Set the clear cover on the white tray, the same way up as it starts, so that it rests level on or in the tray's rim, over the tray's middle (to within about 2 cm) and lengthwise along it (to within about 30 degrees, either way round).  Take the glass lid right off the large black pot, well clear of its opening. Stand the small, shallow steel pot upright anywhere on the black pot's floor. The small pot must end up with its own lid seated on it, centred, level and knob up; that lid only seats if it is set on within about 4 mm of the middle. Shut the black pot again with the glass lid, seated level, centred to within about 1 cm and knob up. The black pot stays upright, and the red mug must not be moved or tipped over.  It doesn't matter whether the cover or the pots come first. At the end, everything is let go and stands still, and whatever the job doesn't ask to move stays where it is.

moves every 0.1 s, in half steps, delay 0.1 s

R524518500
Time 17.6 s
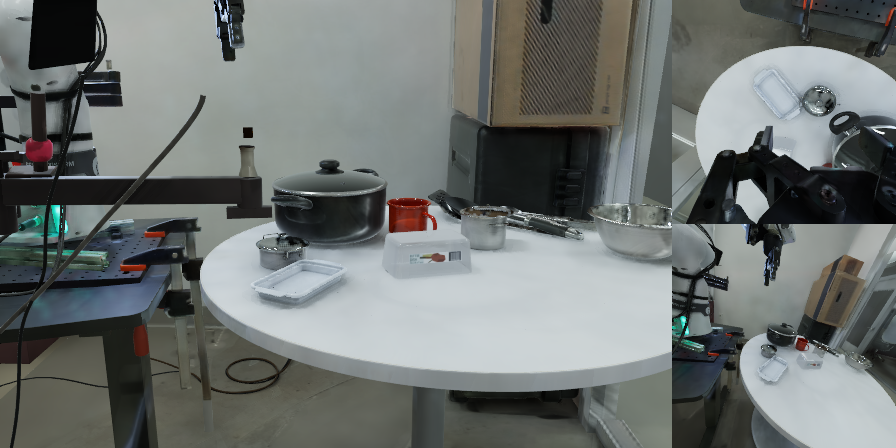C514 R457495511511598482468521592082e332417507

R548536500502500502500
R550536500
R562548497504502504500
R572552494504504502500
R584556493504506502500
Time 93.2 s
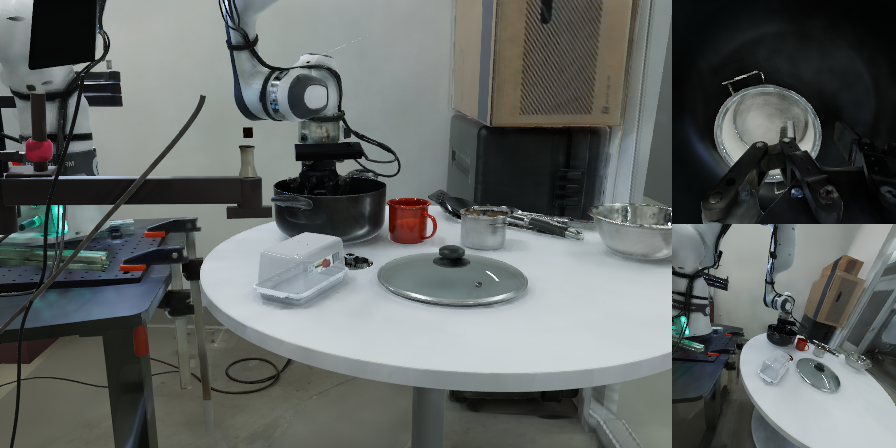C514 R490580572500600500401500484041e439427519

hold
hold
R494476499
R490452497
R494418482
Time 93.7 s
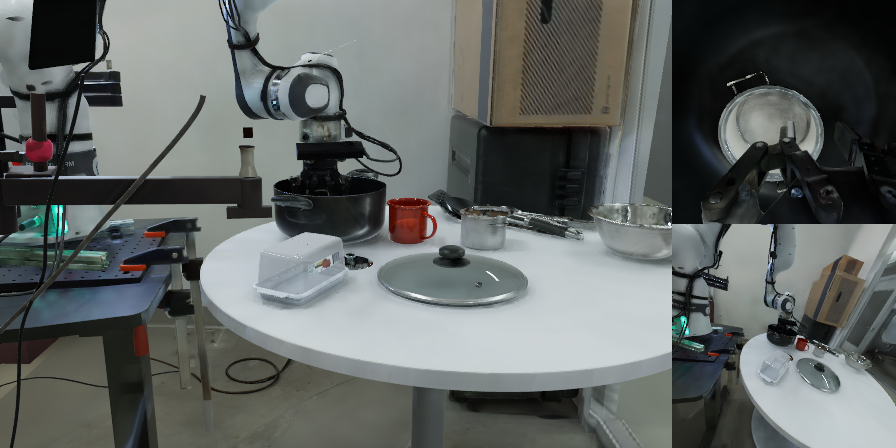C514 R490579572499600500401500484041e437426518

R497392464
R499372442
R500362430
R506374407
R511388393
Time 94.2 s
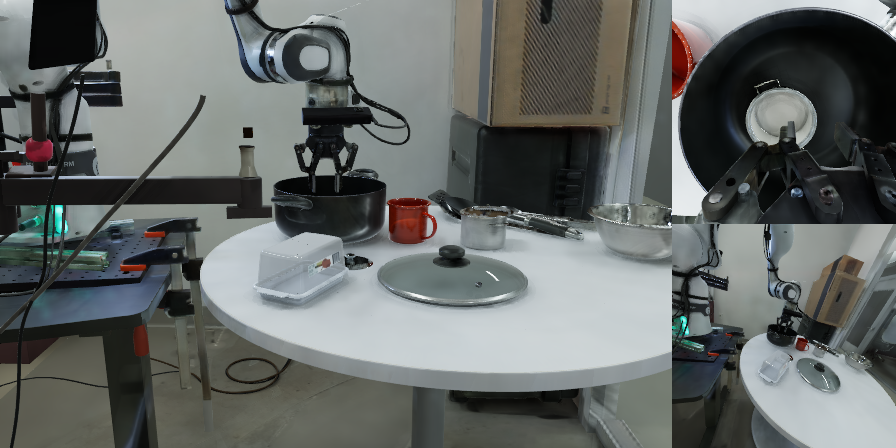C514 R493559567498600502401499484041e426416513

R514426386
R517456390
R515478398
R506492433
R511502437
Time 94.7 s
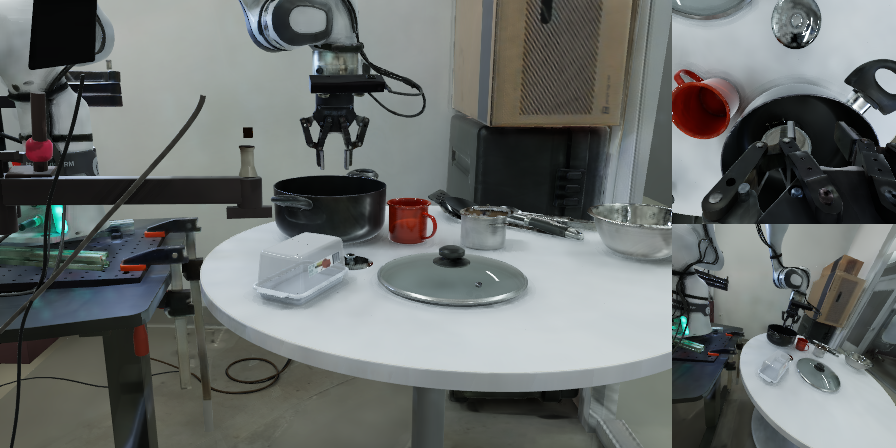C514 R498546548499600500401499484041e414409511

R516508430
R523512418
R518512434
R521530440
R523550446
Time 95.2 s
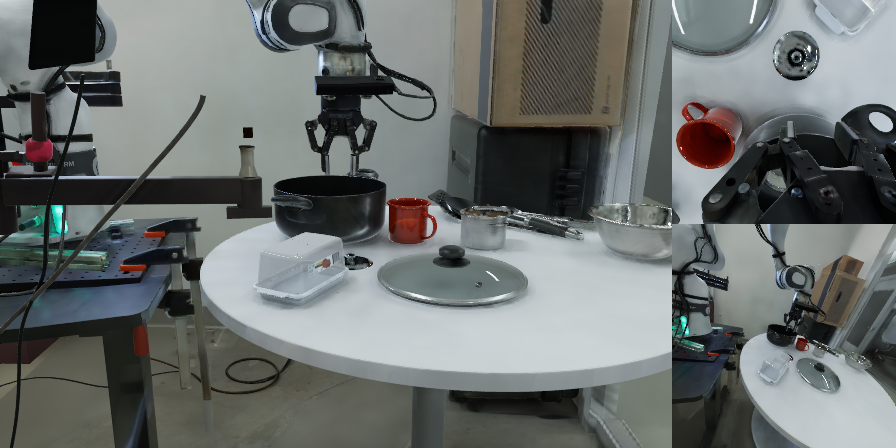C514 R501547535499600500401499484041e414409508

R529568443
R529560459
R531570467
R530572475501498494500
R530574477501498494500
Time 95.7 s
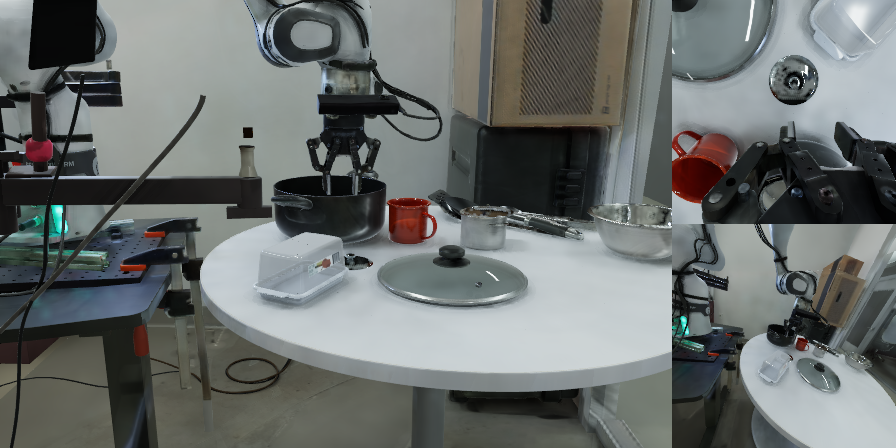C514 R502555525497600499401497484041e419412503

R529570481501500494500
R527560490
R524550494501502494500
R522542496499502494500
R520538496499502494500
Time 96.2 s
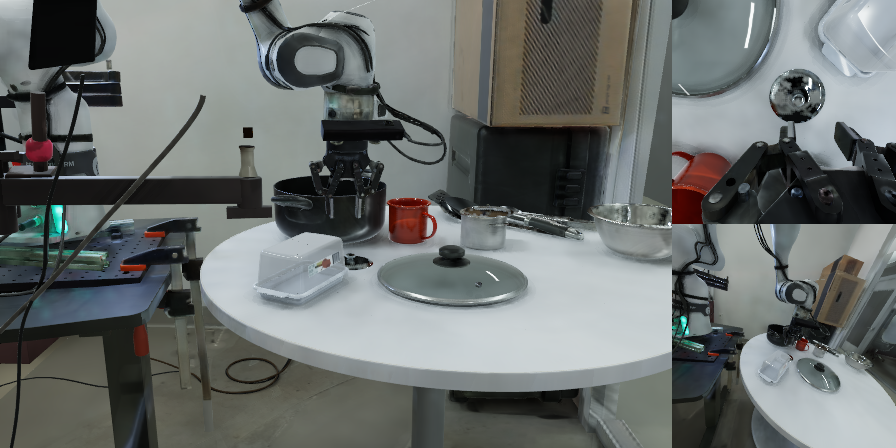C514 R503565521497600501401497483041e426417499

R520534498499502494500
R518534498499502494500
R518532496499502492500
R518534496499502492500
R516528499499502494500
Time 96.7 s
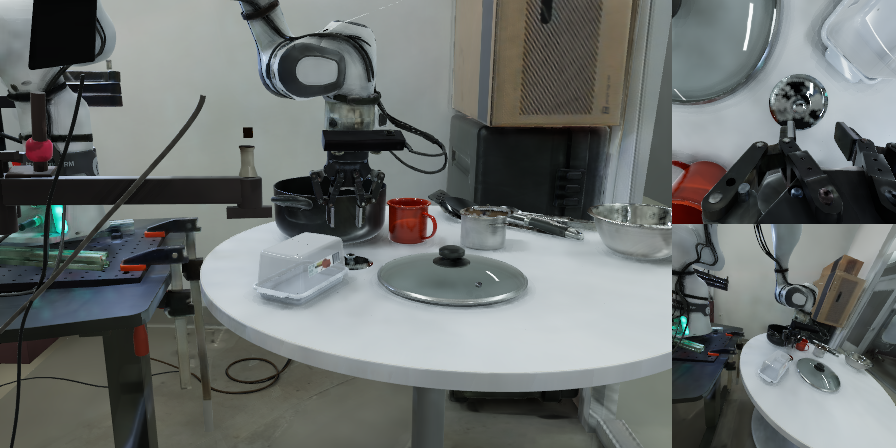C514 R503568520497600501401497483041e429419498

R516524501499502494500
R516518503497502494500
R516516503497502492500
R516514503497502492500
R516514503499502494500
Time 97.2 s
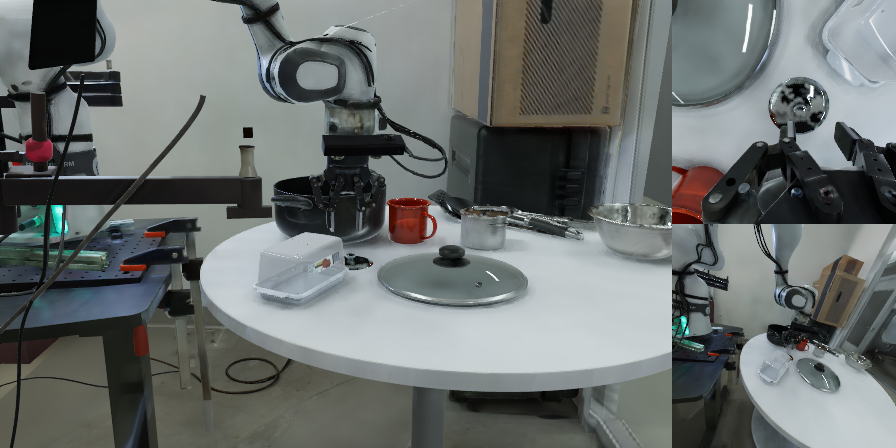C514 R504570519497600500401497483041e430420498

R510512503
R508510501
R506506501
hold
hold
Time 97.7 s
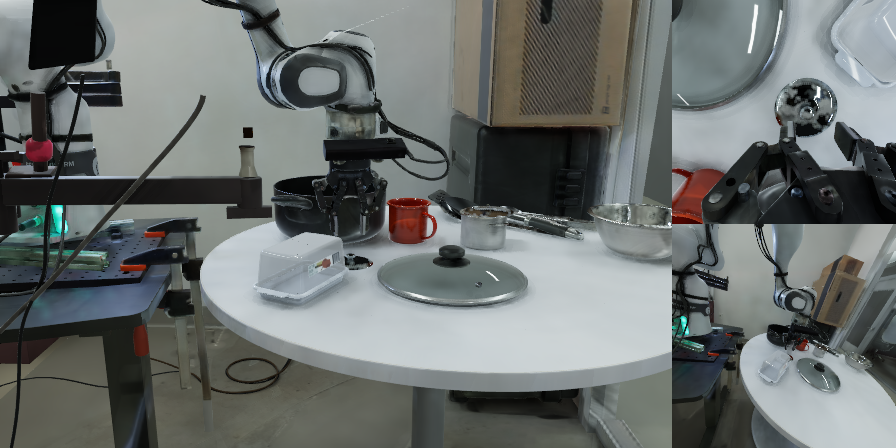C514 R505572520499600500401499484041e431421498

hold
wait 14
R500514498
R504528496
R504530496
R506540497
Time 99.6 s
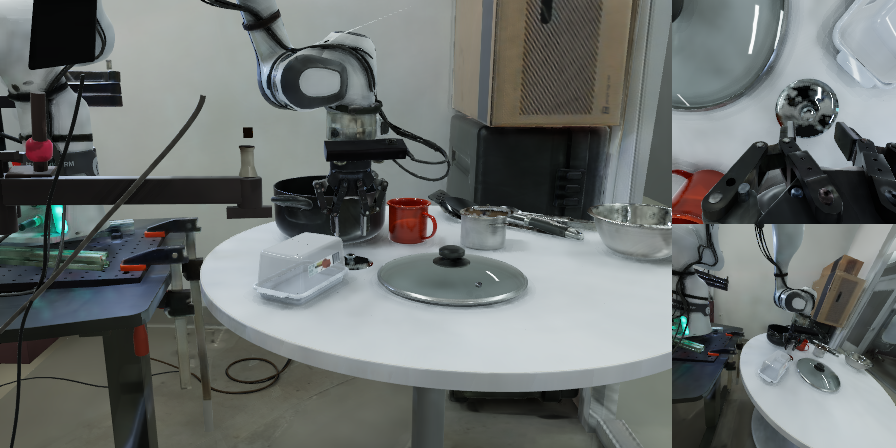C514 R505573519499600500401499484041e432422498

R510544499
R512544501
R514540503
R514538503
R512534503
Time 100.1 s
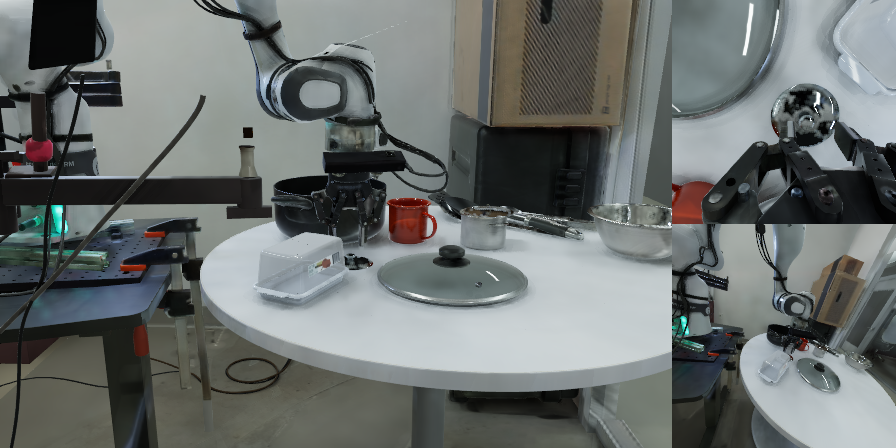C514 R505577519499600500401499484041e435424498

R510534501
R510534501
R510530501
R510524503
R512518503
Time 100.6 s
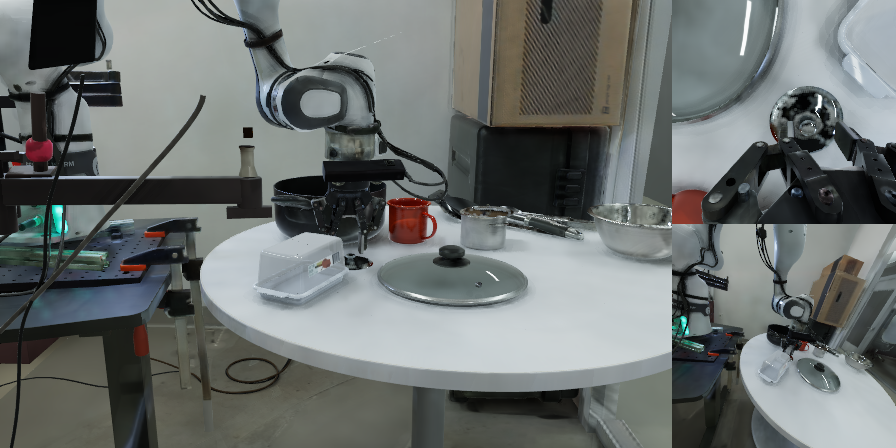C514 R504581519498600500401498484041e437427498

R512516503
R512514501
R510514501
R508514501
R506510501
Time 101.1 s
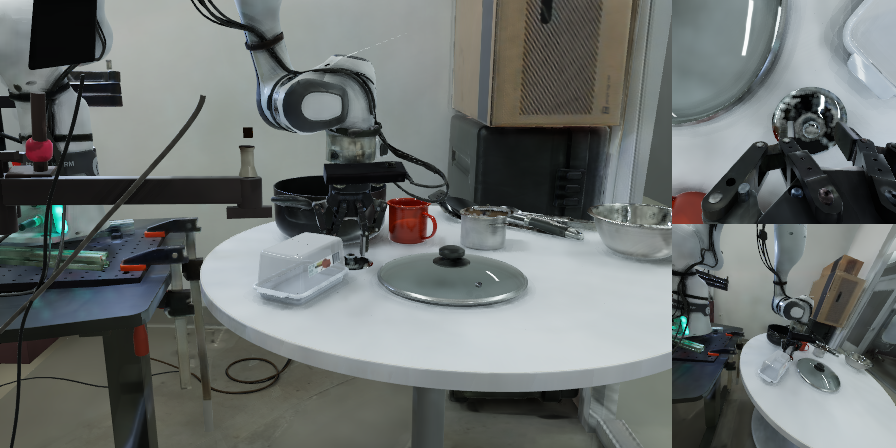C514 R505582519499600500401499484041e438427498

R504506502
hold
hold
hold
hold
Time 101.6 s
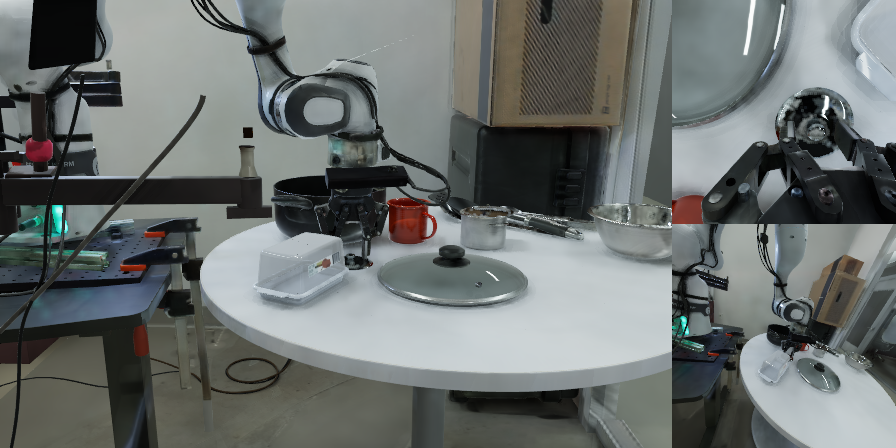C514 R506583519500600500401500484041e439429497

R498496498
R498496498
R498496498
R498496498
R498496498
R498496498
R498496498
R498498498
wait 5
R496498500
R496498500
R496500500500500500460
R496500500500500500460
R496500500500500500462
R498500500500500500472
R500500500500500500482
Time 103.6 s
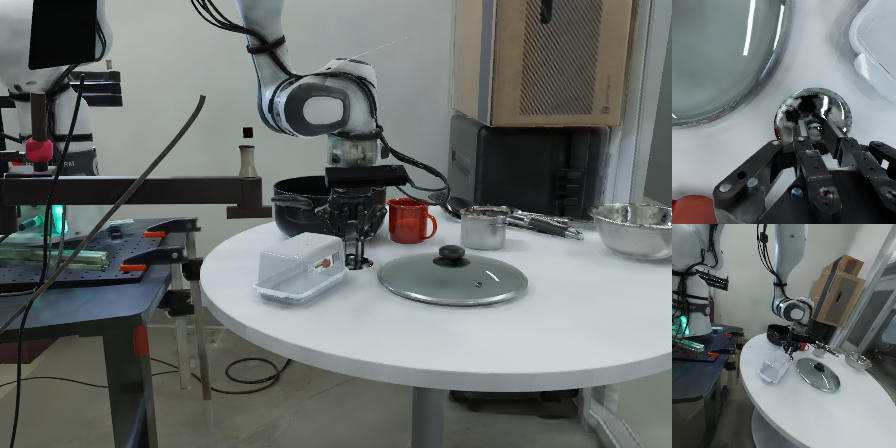C514 R506583519500600500401500484019e439428498

R498502500500500500483
R498504502500500500483
R498506502500500500483
R498506502
R498506502
R498506502
R498506502
R494480503
R490454501
R488410501
R490368501
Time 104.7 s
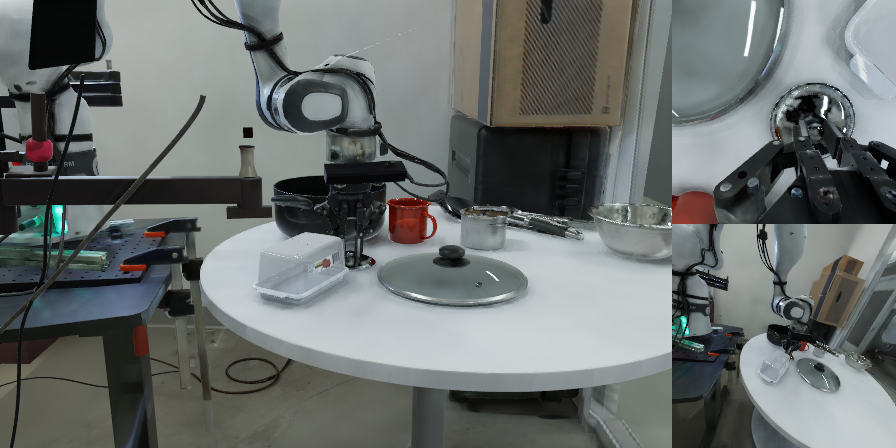C514 R506581519500600500401500484018e436426498

R489340507
R487328511
R481336538
R477350562
R477386580
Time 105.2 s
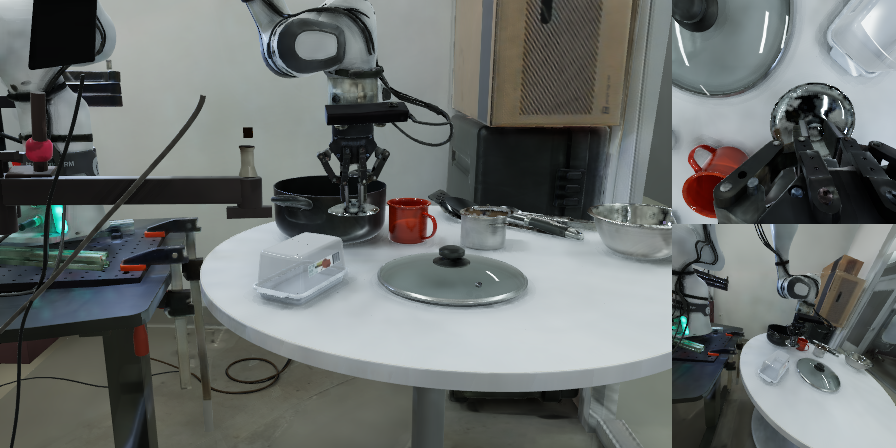C514 R507555522502600500401502486018e421414502

R478416588500496504490
R480438588503498506490
R483462564503500506490
R488478569503502506490
R493490579505502506490
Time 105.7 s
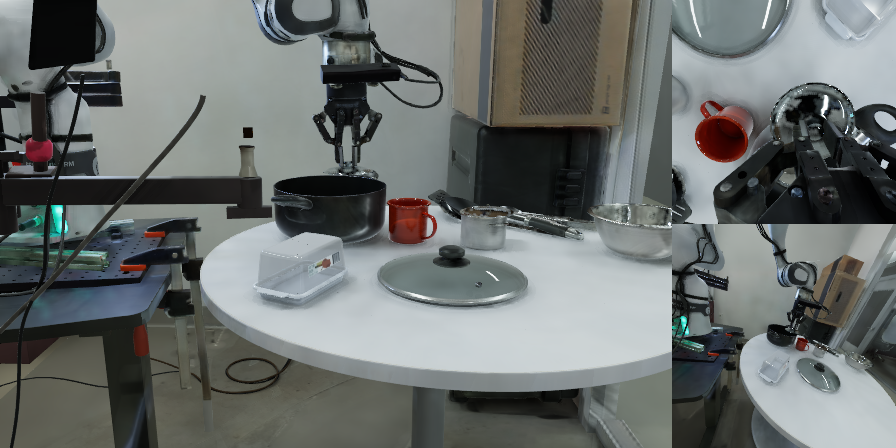C514 R504542536502600498401502483018e412408510

R494496597505502506490
R499496580505500506490
R503510582503500506490
R507524582
R510536589
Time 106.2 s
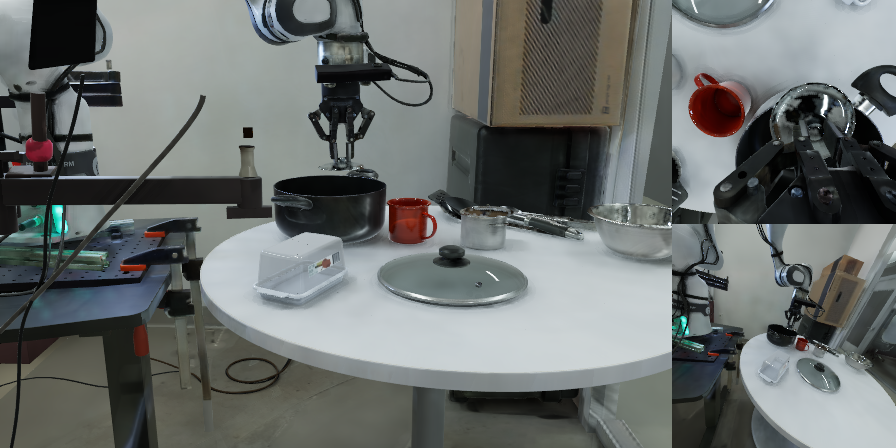C514 R502542549502600499401502484018e413409513

R512530573505500506490
R514532573
R518532569
R518532569
R518530567
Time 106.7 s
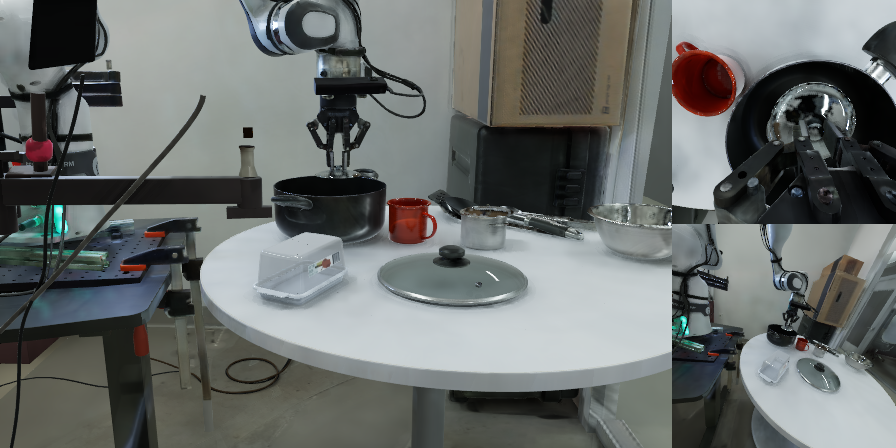C514 R500549561500600498401499484018e419412514

R519524557
R520520548
R522516540
R519514536
R519512532
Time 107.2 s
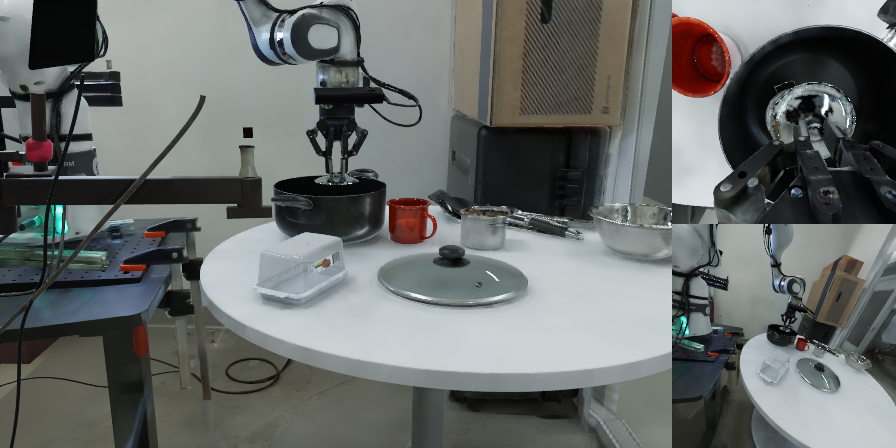C514 R499553569499600499401499484018e424415515

R519510532
R519510532
R519510532
R519506529
R520504522
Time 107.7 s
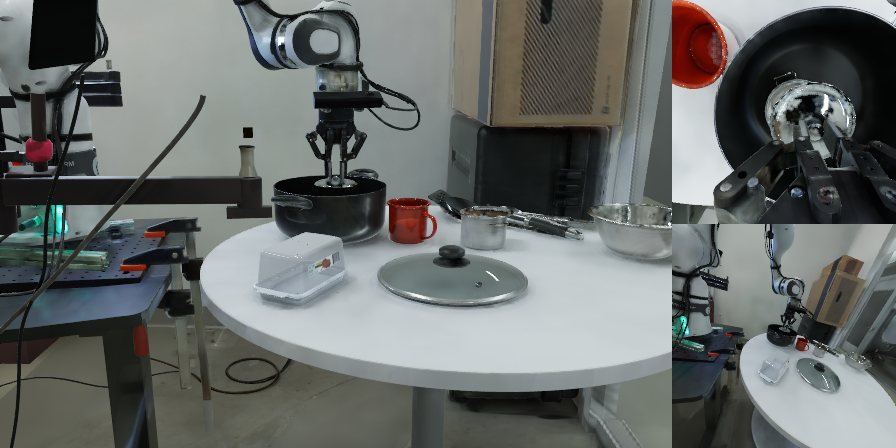C514 R498555572499600499401499484018e426416516

R522502518
R521500514
R521500514
R517500513
R511502509
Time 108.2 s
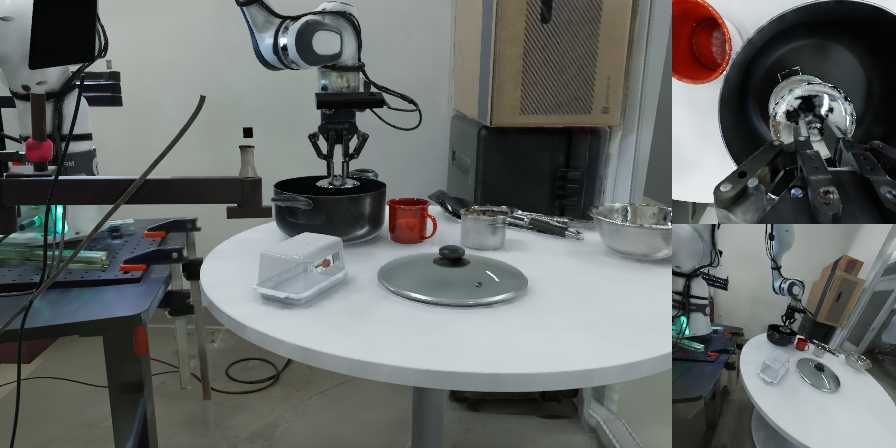C514 R500555573499600500401499484018e427417517

R505502506
hold
hold
R498498498
R498498498
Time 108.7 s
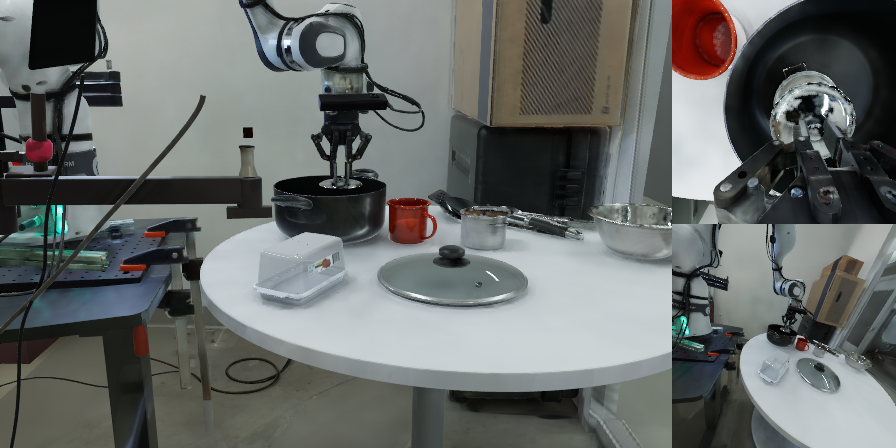C514 R501555575499600501401500484018e429418517

R498498496
R498498496
R498498496
R498496496
R498496498
R498496498
R498496498
R498496498
R498496498
R498496498
R498498498
R498498498
R496498498
R496500496
R496500496
R496500498
hold
R500524500
R500548502
R502548504
R503558508
R507560511
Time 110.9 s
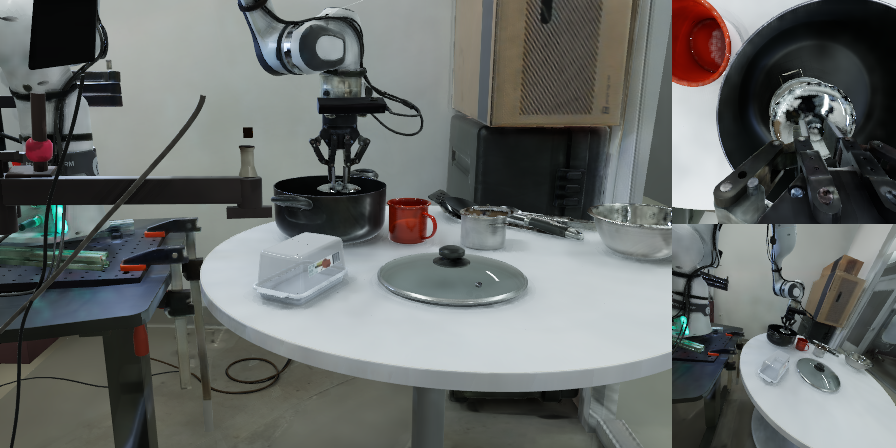C514 R500558573499600498401498484018e430419517

R509560513506500497490
R509552515506500497490
R509544515506502497490
R510538517506502497490
R514532517506502497490
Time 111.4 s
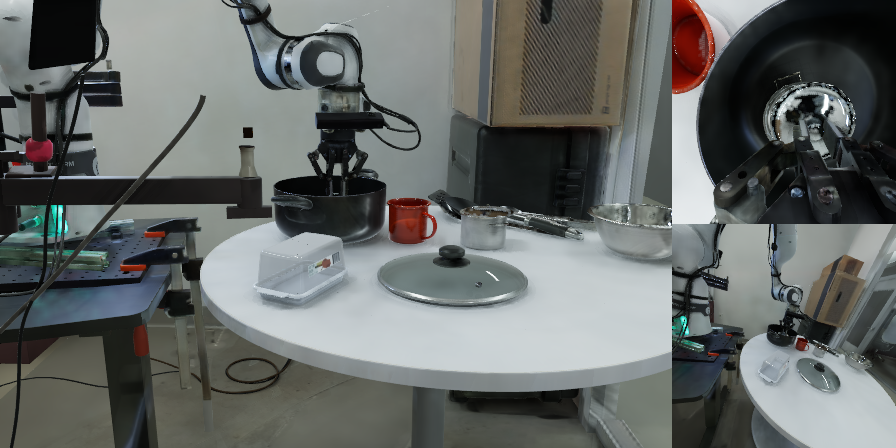C514 R499565572498600497401498484018e433422518

R514532517506500497490
R516532517506500497490
R516532517506500497490
R516534517508500497490
R516534517508500497490
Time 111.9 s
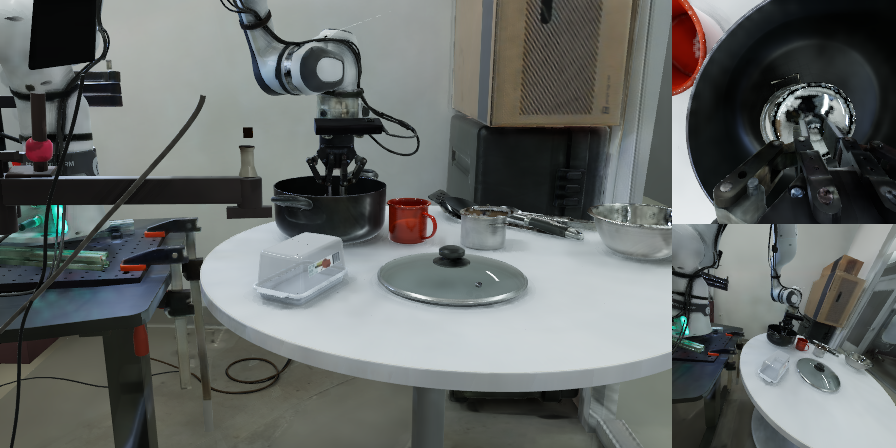C514 R498568572498600497401498484018e435423519

R516530517506500497490
R516524517506502497490
R516520519506502497490
R518518519506500495490
R517518517506500495490
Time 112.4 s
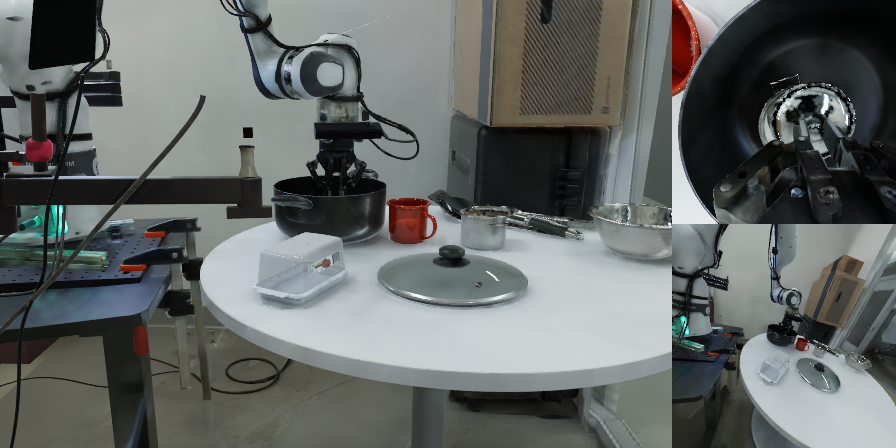C514 R498570572498600497401498484018e436424519

R516518517506500497490
R513516513
R509512509
R505510506
R500506502
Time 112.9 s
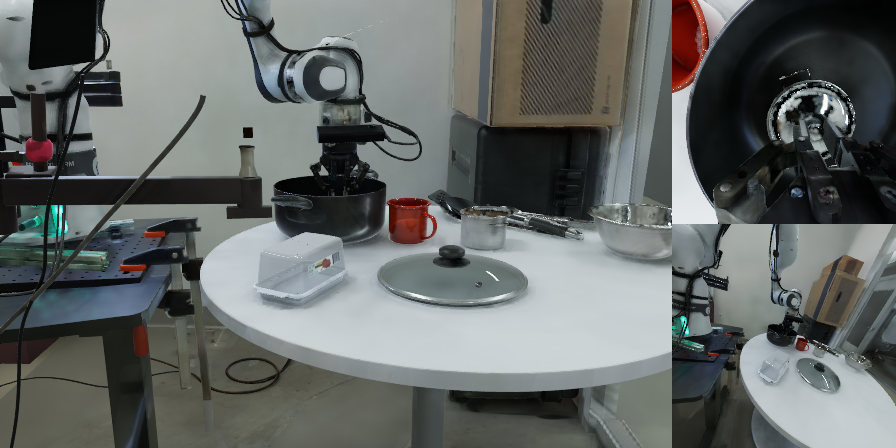C514 R500572574500600499401499484018e437426519

hold
hold
hold
R498498498500500500524
R498498498500500500524
